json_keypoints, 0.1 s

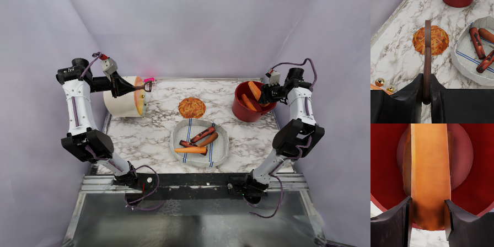R 455 -391 189, 58 25 -77, 38 -92 -1, 39. L 343 287 353, 47 -84 -26, -88 -48 -1, 10. Camera -110 16 853, 49 3 -87, 7 -100 0
{"right": {"points": [385.3, -421.2, 281.4, 443.9, -363.9, 189.0, 466.3, -418.3, 188.2]}, "left": {"points": [286.6, 388.4, 384.5, 329.7, 279.9, 352.8, 355.7, 294.3, 353.0]}}

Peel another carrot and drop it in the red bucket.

{"right": {"points": [385.3, -421.3, 281.5, 440.4, -355.2, 189.2, 470.0, -427.1, 188.1]}, "left": {"points": [286.6, 388.3, 384.5, 334.0, 282.2, 352.9, 351.5, 291.9, 353.0]}}
